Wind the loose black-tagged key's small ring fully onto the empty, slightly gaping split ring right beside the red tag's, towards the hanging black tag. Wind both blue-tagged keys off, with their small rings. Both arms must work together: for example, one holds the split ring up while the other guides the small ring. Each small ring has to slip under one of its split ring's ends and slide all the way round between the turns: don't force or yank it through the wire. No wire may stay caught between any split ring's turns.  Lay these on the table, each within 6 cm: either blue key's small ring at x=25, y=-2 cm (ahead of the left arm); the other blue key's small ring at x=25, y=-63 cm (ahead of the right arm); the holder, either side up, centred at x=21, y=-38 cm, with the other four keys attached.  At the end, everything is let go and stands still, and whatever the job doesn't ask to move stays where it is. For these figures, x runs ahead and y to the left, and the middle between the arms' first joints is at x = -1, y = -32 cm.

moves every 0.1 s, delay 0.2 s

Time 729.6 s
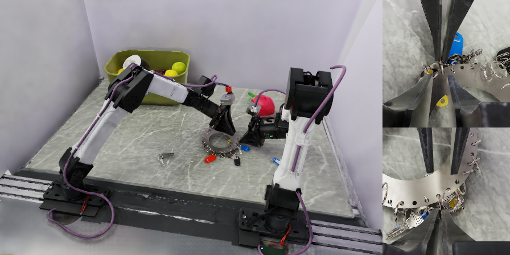C538 R543665448417537540542495591004 L540657451585537462460497408016

hold
hold
hold
hold
hold
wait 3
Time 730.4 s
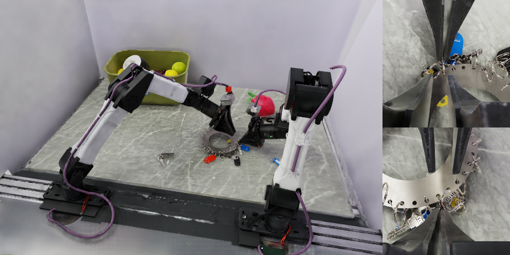C538 R543665448416537540542495591003 L540657451585537462460497408016

hold
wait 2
R499498501 L499498499
R499496501499500500498 L497496498
R499494501 L495494498
R499492502 L494492497
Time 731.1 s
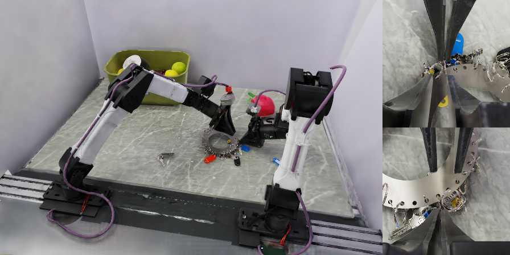C538 R543665447416538540542496591003 L539657451585537462460497408016

R498489502499500500498 L494486498
R497487502498499500498 L494481499
R496485502 L494476500503500497500
R495486502498498501498 L495473501503501497500
R495489500 L496473500503501497500
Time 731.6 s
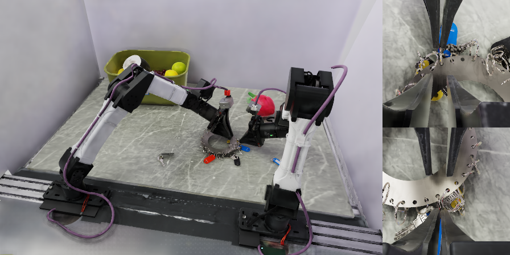C538 R542663446416538539542499591003 L537660449584539461460493408016

R495489500498498501498 L498477500503501497500
R495488500 L499480500503501497500
R494487501499498501498 L499482500503501497500
R495489503 L499482500503501497500
R496492504 L499482500503501497500
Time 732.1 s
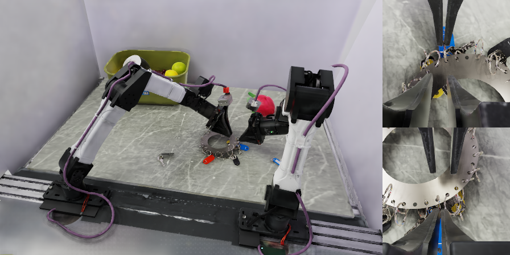C538 R541660445415539537541503591003 L536658449584539461461494408016

R497494504 L499483500503501497500
R498494504 L500488500502501497500
R498494505 L500496500
R498495505 L499504499
R499496504 L500506499
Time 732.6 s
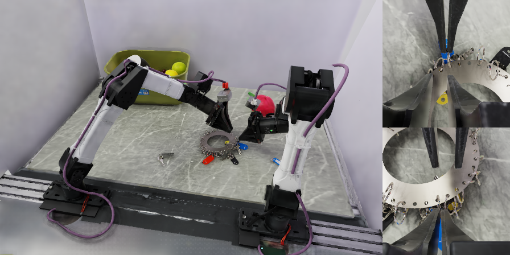C538 R541658445415539536540504591003 L536652449585537462460498408016

R499498502 L500505498
L501504499
L501504499
L501503499
L501504499
L501504500
